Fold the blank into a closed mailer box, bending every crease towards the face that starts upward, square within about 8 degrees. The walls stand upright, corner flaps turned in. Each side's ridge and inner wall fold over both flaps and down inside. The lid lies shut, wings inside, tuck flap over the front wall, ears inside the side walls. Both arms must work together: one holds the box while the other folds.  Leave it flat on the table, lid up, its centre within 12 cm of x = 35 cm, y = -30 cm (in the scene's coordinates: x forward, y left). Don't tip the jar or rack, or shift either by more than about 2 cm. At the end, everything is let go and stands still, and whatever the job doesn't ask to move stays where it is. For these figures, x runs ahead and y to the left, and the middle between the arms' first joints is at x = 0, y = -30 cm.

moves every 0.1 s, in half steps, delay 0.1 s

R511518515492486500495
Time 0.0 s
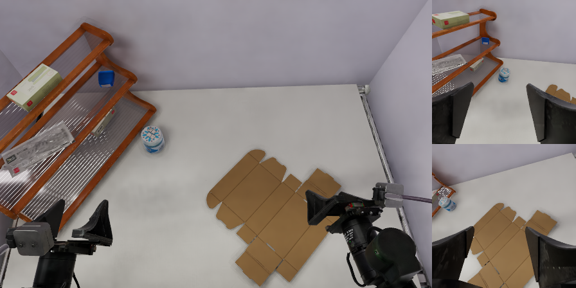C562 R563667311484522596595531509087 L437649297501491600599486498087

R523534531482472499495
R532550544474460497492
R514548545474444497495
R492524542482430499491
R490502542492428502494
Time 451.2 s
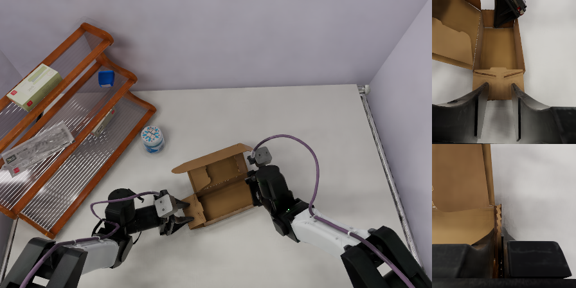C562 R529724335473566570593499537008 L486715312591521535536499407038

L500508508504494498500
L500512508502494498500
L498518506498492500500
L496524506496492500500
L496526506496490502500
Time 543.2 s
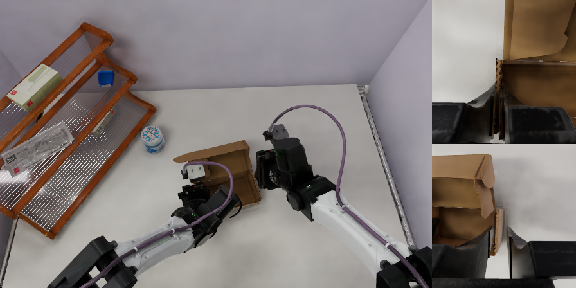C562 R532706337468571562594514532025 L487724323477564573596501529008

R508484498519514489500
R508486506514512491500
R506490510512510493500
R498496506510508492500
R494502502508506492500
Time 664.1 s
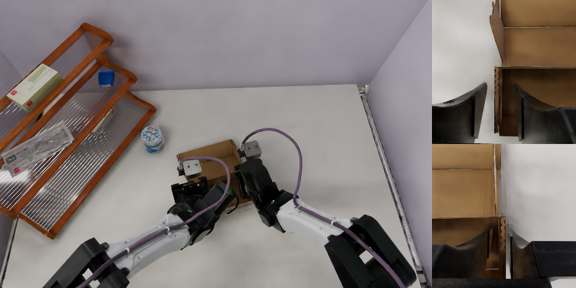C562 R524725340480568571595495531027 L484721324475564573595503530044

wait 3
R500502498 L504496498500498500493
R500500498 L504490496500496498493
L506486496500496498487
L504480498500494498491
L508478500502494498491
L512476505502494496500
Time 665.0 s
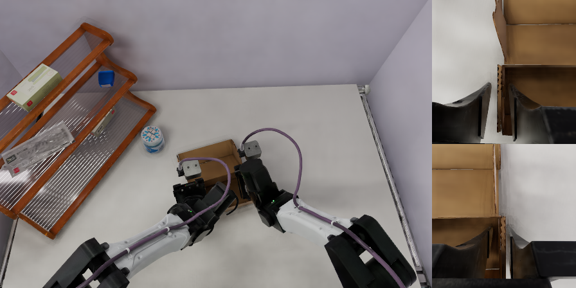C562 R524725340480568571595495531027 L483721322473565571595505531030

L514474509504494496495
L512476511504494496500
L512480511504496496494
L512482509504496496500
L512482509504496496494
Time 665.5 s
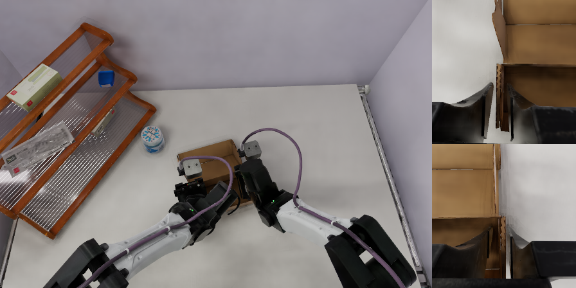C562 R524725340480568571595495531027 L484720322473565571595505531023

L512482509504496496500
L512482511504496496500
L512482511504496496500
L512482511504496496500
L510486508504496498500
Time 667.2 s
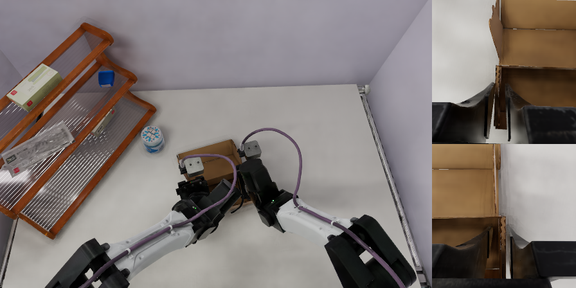C562 R524725340481568571595495531027 L485718323472564571594503533018

hold
L500498500500500498504
L498498500
L498498500500500498508
L498498500500502498506
L496498498500502498512
L496498498500502498508
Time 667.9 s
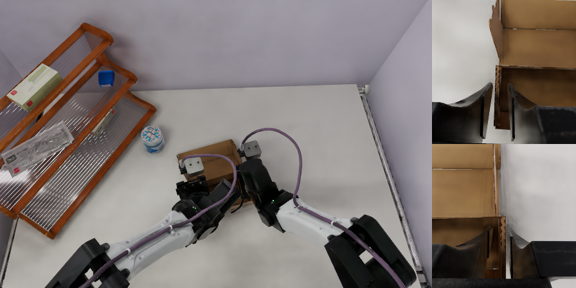C562 R524725340481568571595495531027 L485718323472564571594503533028

L494500496500502500513
L490500494500502500508
L490500494500502500506
L490500494
L492486492
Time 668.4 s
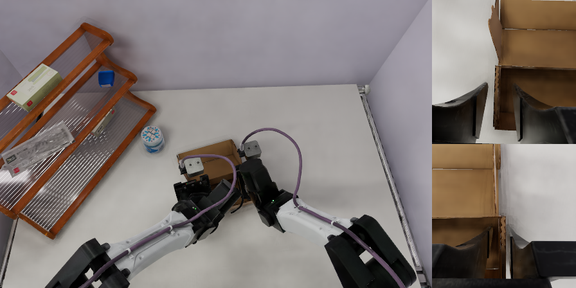C562 R524725340481568571595495531027 L485718324473564572594503533041

L492474492
L492464490
L494454490
L496448490
L498444494
L498452496
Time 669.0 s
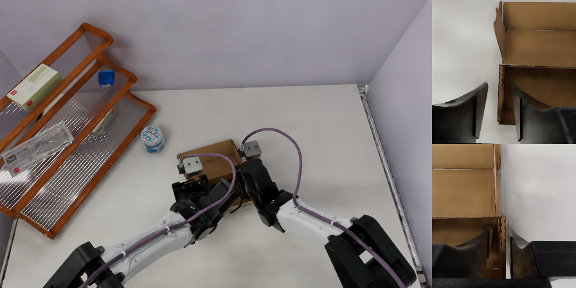C562 R524725340481568571595495531027 L484715323472564571594504533041

L498462496
L498472496
L498476496
L500476498
L502476500
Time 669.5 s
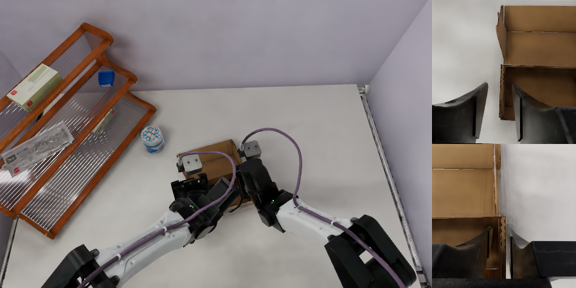C562 R524725340481568571595495531027 L484713322472565571594505533041

L502476500
L502482500
L502492500
hold
L500506498
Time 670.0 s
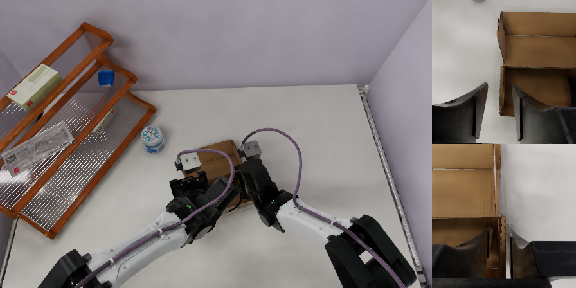C562 R524725340481568571595495531027 L484709322473564572594502533041

L500506498
L500506500
L500506500
L500506500
L500506500
L500506500
L500506500
L500506500
L500506500
L500506500
L500506500
L500504500
L500506500
L500506500
L500516502
L502526502
L500534504498500500496
L498536502
L496534500
L494536496
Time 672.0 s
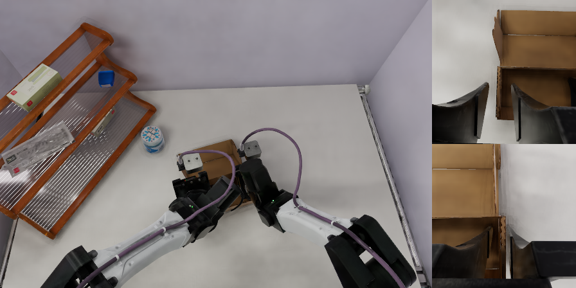C562 R524725340481568571595495531027 L485711323473564572594502533038

L496536496
L494536496
L494532496
L494526496
L494522494
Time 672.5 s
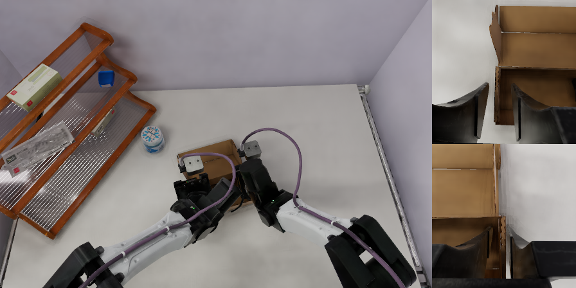C562 R524725340481568571595495531027 L486715324474563573594502533038

L492518494
L492518494
L492518492
L490518492
L492518492
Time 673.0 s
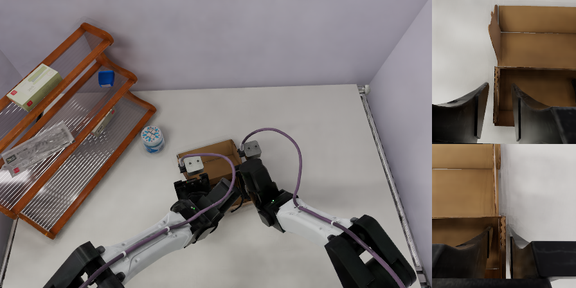C562 R524725340481568571595495531027 L486716324474563573594502533038

L494512496
L498506500
hold
hold
hold
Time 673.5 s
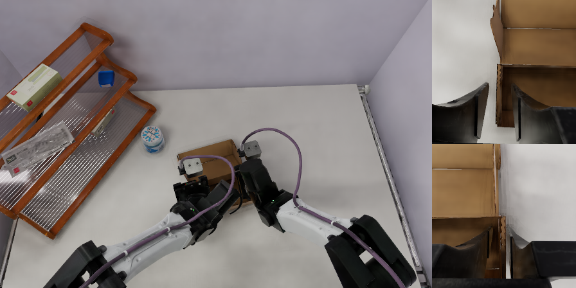C562 R524725340481568571595495531027 L485717323473564572595503532038

hold
L498500500500502500490
L498500500500502500490
L498500498502500500487
L500496500502500500493
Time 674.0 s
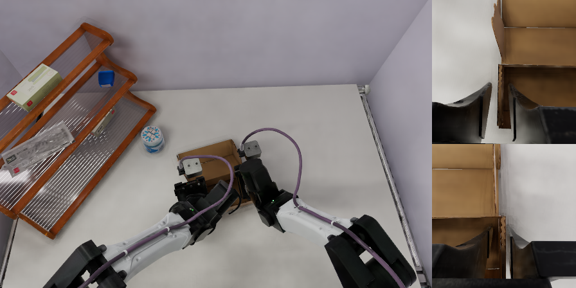C562 R524725340481568571595495531027 L484718323474565571595503532028

L500494500502500498493
L498494500
L498494500502500500495
L498492500
L498490500502500498494
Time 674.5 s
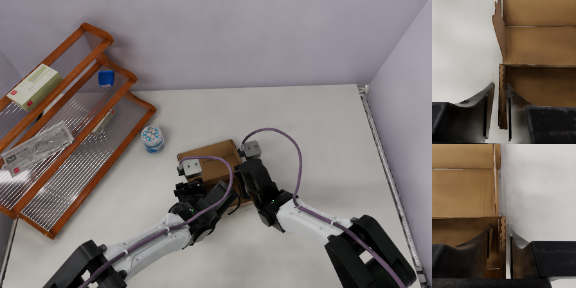C562 R524725340481568571595495531027 L484719322474565571595503532020

L498490500
L498490500
L498488502
L500488502
L500488502
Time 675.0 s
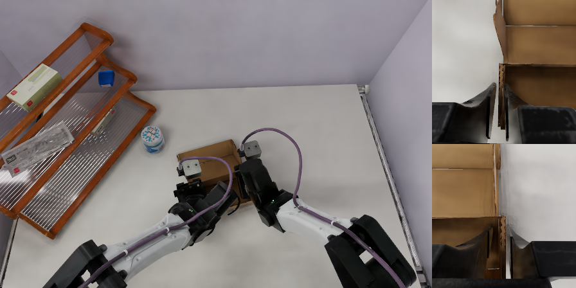C562 R524725340481568571595495531027 L484719322473565571595504532015

L502490502
L500496500
hold
hold
hold
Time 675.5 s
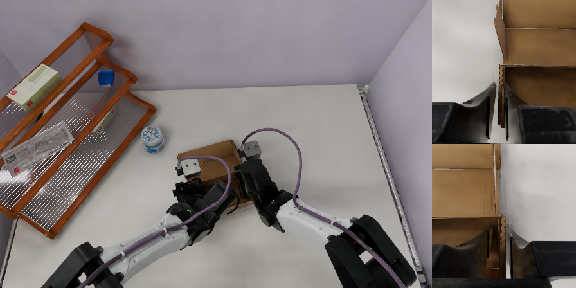C562 R524725340481568571595495531027 L484718323474564572595502532015

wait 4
L498500500
hold
hold
L498500498
hold
hold
hold
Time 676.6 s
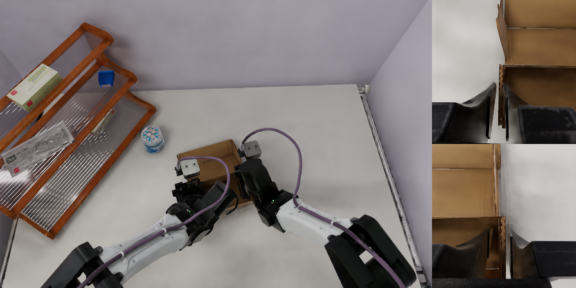C562 R524725340481568571595495531027 L483718322474564572595503532015

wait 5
L502500500
L502500500
L504500502500500500508
L504500502500500500508
L506500502500500500522
L508500502500500500517
L508500502500500500512
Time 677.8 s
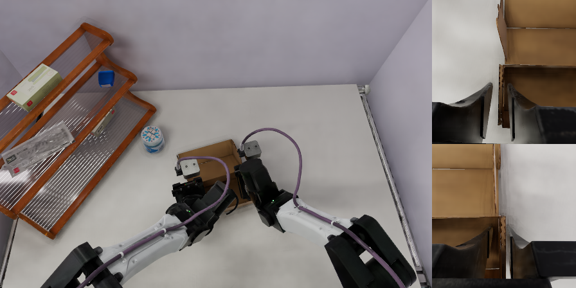C562 R524725340481568571595495531027 L483718322474564572595502532032

L508500502
L508488502
L508476500
L508466500
L510454500
L510448500
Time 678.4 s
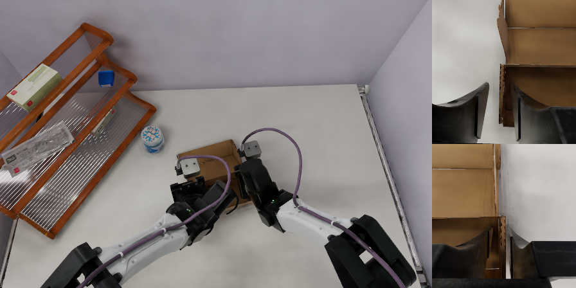C562 R524725340481568571595495531027 L483717322473565571595504532038

L508446498
L506460498
L506472496
L506484498
L508486498
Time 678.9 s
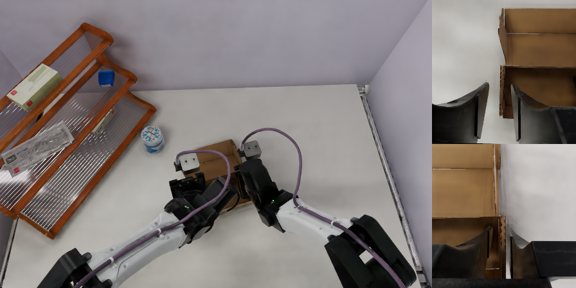C562 R524725340481568571595495531027 L483711322474565571595504532038

L510486500
L510484502
L510486502
L504492502
hold
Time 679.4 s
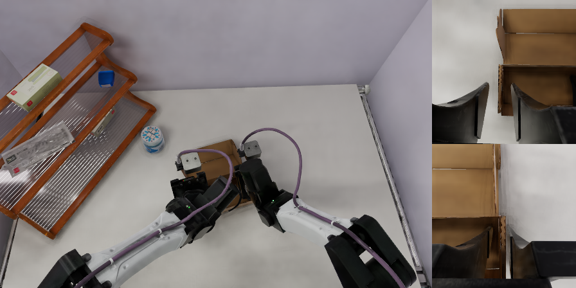C562 R524725340481568571595495531027 L484710322474565572595503532038

hold
hold
L509496486504508502494
L519494473506518504494
L526492459510528504490
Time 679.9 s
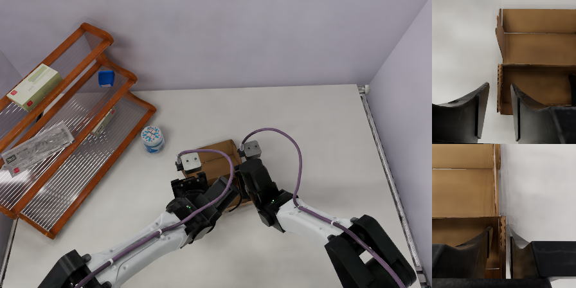C562 R524725340481568571595495531027 L485709321475565572595502531035

L526498453510534506494
L522500455510534508489
L526502461510534508493
L533512469512538509488
L539522476514540507493
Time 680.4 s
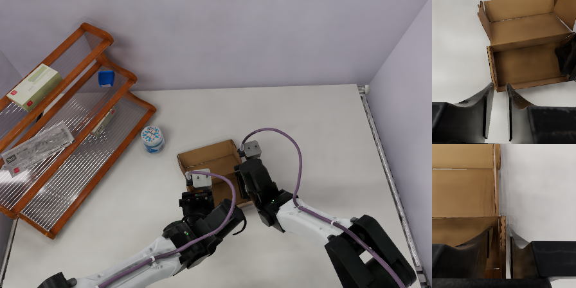C562 R524725340481568571595495531027 L491706312489560579599501512020

L543530482514544507490
L549532486516546503494
L557528487516548501488
L561522487516548499492
L550512492512538497500
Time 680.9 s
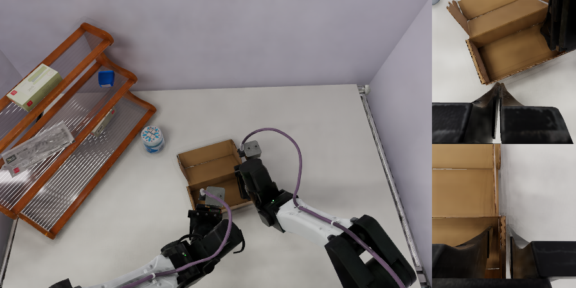C562 R524725340481568571595495531027 L497711308506554584599505490002

L540516500510530496500
L532526503508526498500
L526538503506524500500
L522546501504522502500
L518552501502520504500
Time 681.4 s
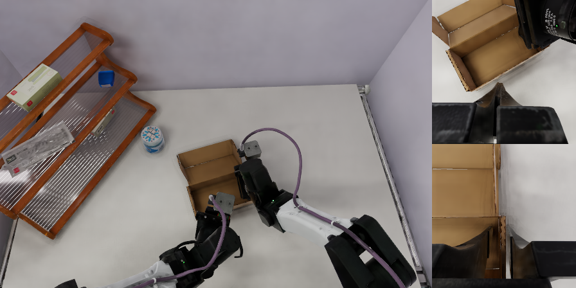C562 R524725340481568571595495531027 L504711308520548586597503476000

L516552499500520506500
L514548499500518504500
L514548499500518504500
L508548498500516504500
L504546498498514506500
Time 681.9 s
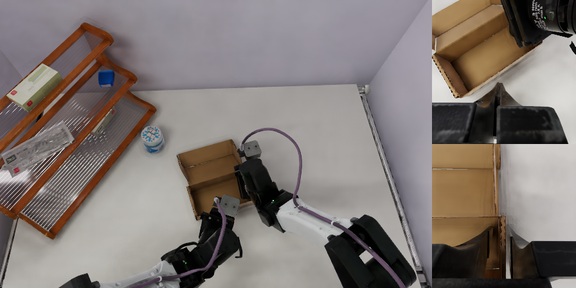C562 R524725340481568571595495531027 L507714308526546585595503469000

L500540498498510506500
L496536498498508506500
L494536500498508506500
L494536498498508506500
L494538498498506506500
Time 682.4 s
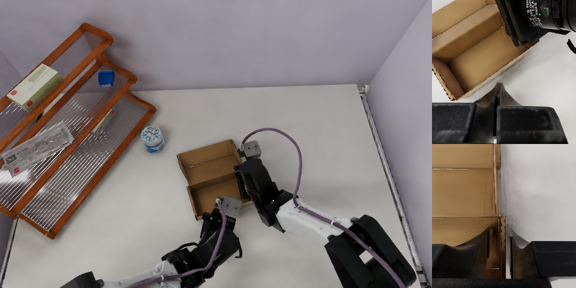C562 R524725340481568571595495531027 L508715308529545584594503467000

L494534498498506506500
L498520498
hold
L502494502
L502496502
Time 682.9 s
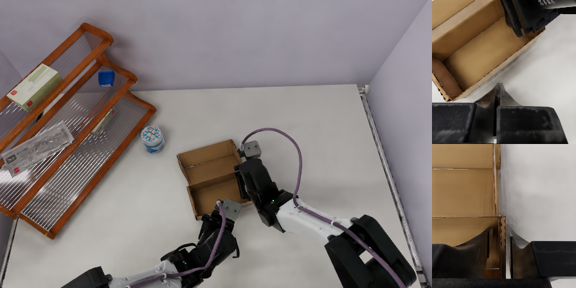C562 R524725340481568571595495531027 L507719308530547583593505464000

hold
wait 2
L494500504
L492500508
L489500512
L491500514500498498500
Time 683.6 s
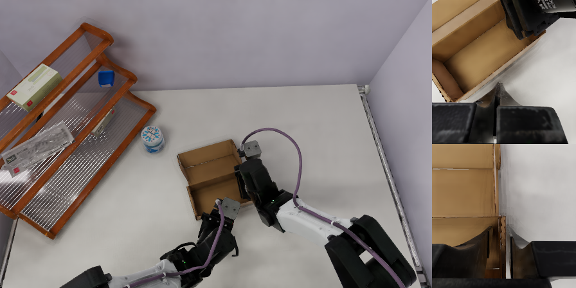C562 R524725340481568571595495531027 L507719309530547583593505464000

L491498514
L493498514
L496500510
L500500508
L502500504
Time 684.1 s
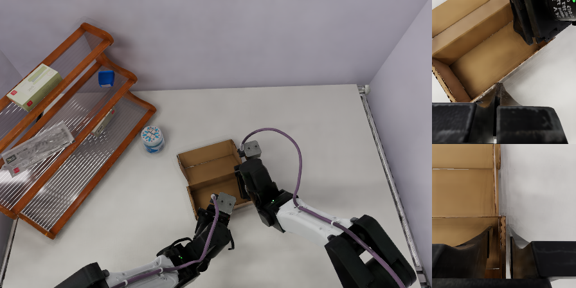C562 R524725340481568571595495531027 L505719312529547583594504465000

L502500504
L500500504
L500500506
L500500506
L500500506
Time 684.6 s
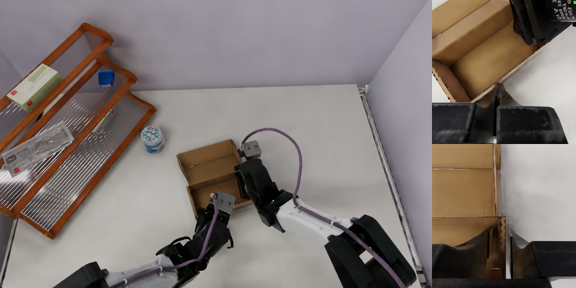C562 R524725340481568571595495531027 L505719312530547583593504465000

L500500506
L500500508
L502500506
L502500506
L504500504
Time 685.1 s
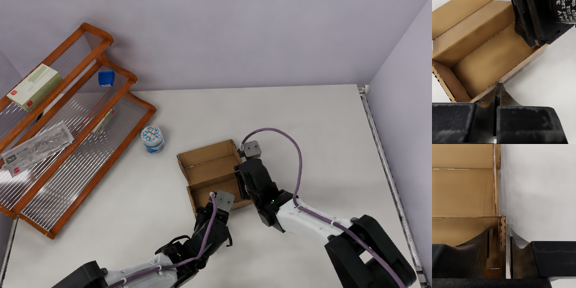C562 R524725340481568571595495531027 L504719313530547583593504465000

L504500504
L504500504
L504500502
L504498502
L504494504
L504494504
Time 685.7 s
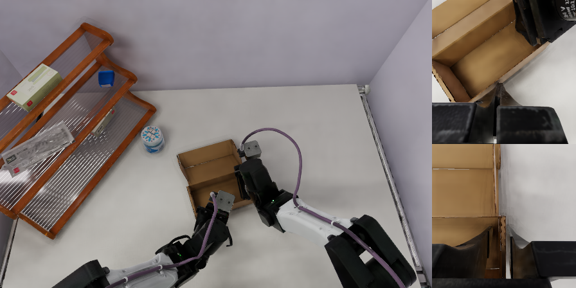C562 R524725340481568571595495531027 L504720313529547583593504465000

L504494504
L504494504
L504494502
L504494502
L504494502
L504496502
L502496502
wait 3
L500498494
L501496486500500498500
L503494480
L501492476500502496500
L495482476
L487472477
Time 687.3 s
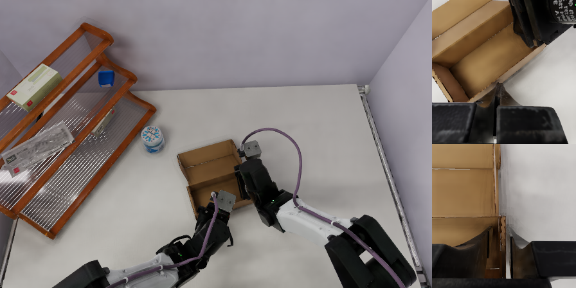C562 R524725340481568571595495531027 L505719313530547583593504464000

L481466477
L475468477
L469478475
L465486472494498506500
L455492476488486505514
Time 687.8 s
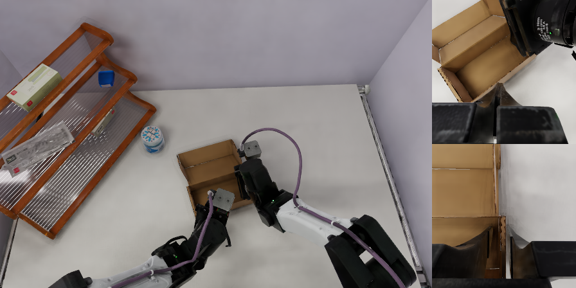C562 R524725340481568571595495531027 L505711313532543584593501464000

L443492483482472507508
L432492491476458505513
L430482503476448505500
L426474507478442503511
L420476502478440503507
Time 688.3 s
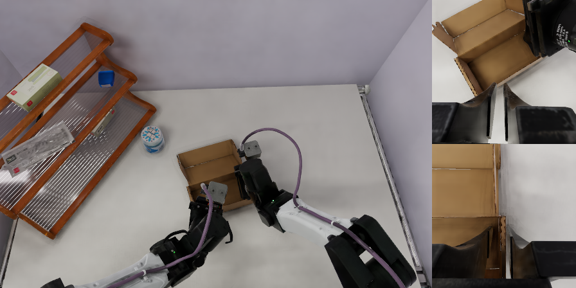C562 R524725340481568571595495531027 L499708313519551584598500478014

L419488510478442503511
L421498520480446505507
L429508527482450505511
L437520521482456507507
L447524512484464509505
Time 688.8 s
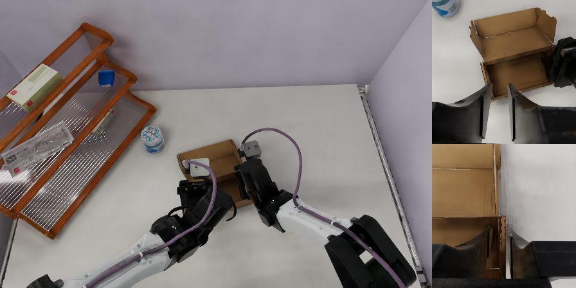C562 R524725340481568571595495531027 L491702320497558581600495508029

L456520500488474509500
L462514500492476508506
L464510498492478508506
L464508504494478508505
L464508504494478508500
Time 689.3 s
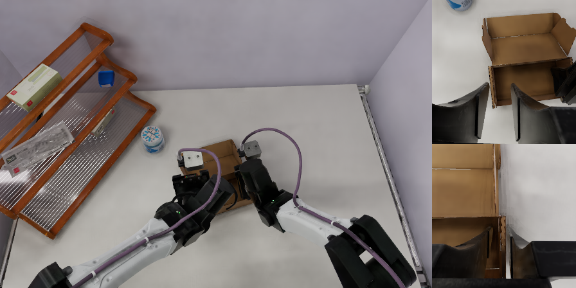C562 R524725340481568571595495531027 L488703323487563577598495520037

L462510504494478510500
L464510504494478510500
L468508499494482510500
L470508493496486510500
L472508489496490510500
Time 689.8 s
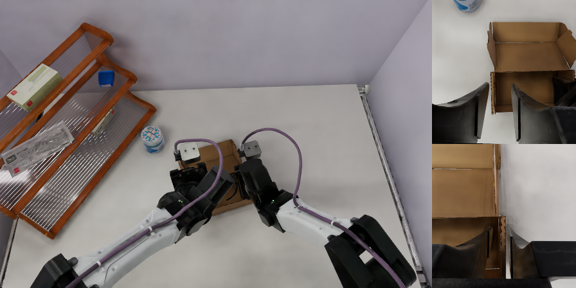C562 R524725340481568571595495531027 L486703326482564574596495528038

L474508489496492510500
L474508489498492510500
L476506489498492510500
L478506491498492508500
L484506493498494506500
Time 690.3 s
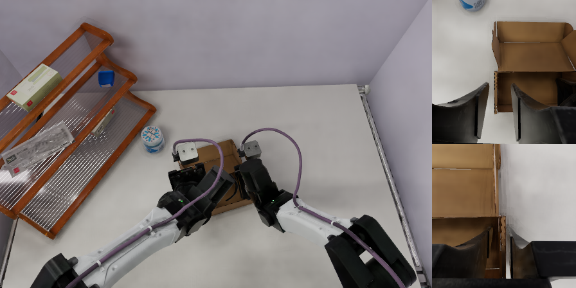C562 R524725340481568571595495531027 L484703326479565573595497530038

L490504496
L496502498
hold
hold
hold
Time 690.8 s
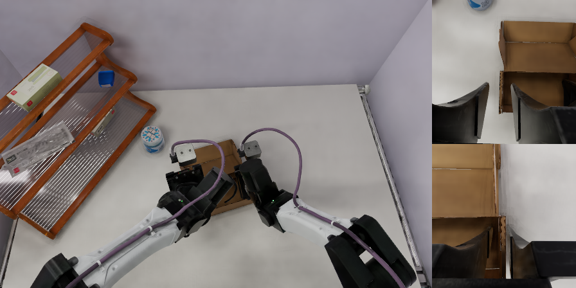C562 R524725340481568571595495531027 L483704325475565572595500533038

hold
L495506516
L489510532
L484514545
L486512553
L496508554502508498500
L506504550502510496500
L512500541500510496500
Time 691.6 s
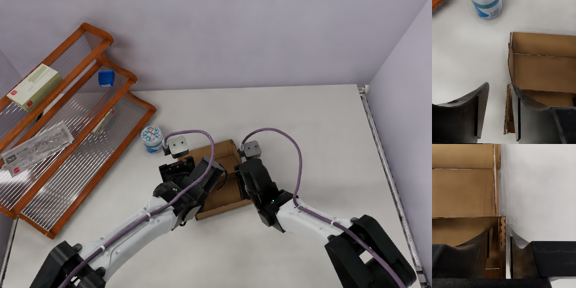C562 R524725340481568571595495531027 L476707332470564571593503537038

L515500533500510496500
L515500527500510494500
L513502525500510494500
L511504525500510494500
L513502521500510494500
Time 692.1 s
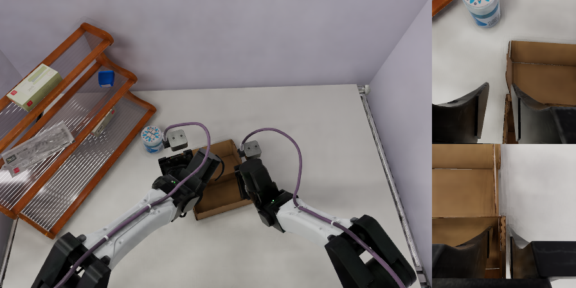C562 R524725340481568571595495531027 L475709336470564571593503536038

L515502521500510494500
L517500523500510494500
L517500521502510494500
L515498517502510494500
L518496511500510494500
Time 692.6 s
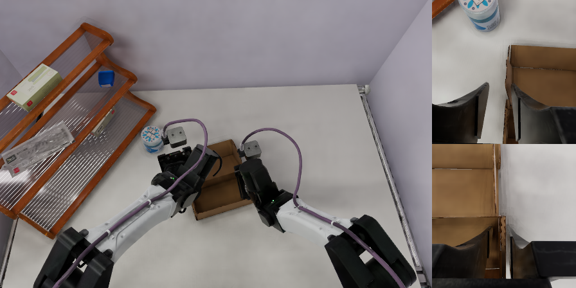C562 R524725340481568571595495531027 L474710340470564571593503536038

L518496507500510494500
L516498507500508494500
L516498507500508494500
L514498507500506494500
L510498504500506496500
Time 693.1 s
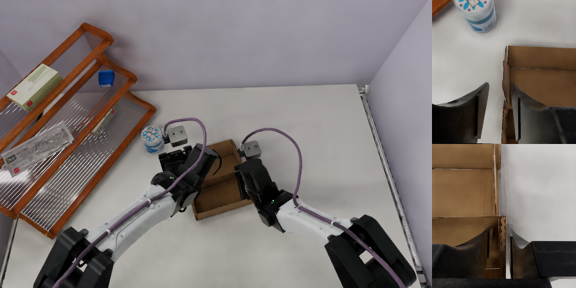C562 R524725340481568571595495531027 L475710340473564571594502534038

L506498502
L504496502
hold
hold
hold
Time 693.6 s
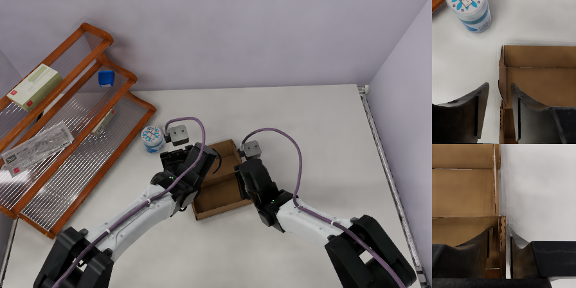C562 R524725340481568571595495531027 L477710341476565572595501532038

hold
L500498500
L502498502
L504500504500500500493
L506500504500500500493
L508504504500500502490
L508508502498500502495
L506510500498500502494
L506510498
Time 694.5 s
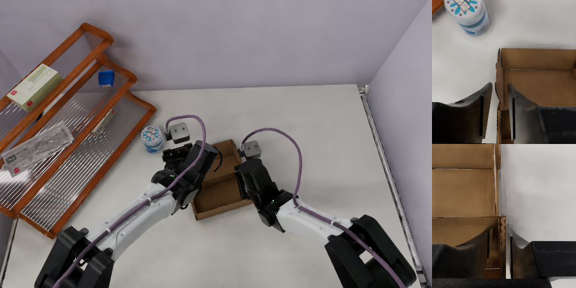C562 R524725340481568571595495531027 L478709342476564573595499532027

L506510496498500502495
L506510496
L506510496
L506508496
L506508496498500502495
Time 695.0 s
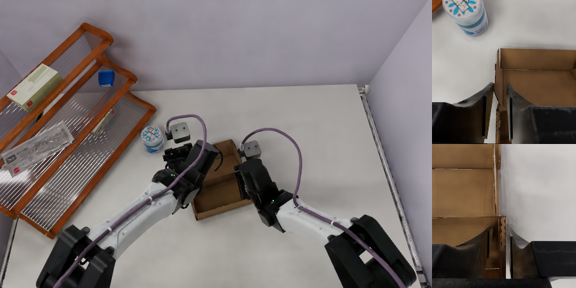C562 R524725340481568571595495531027 L478709343476564573595499532022

L504508496498500502495
L504506494498500502494
L504504494
L506504494
L506504494
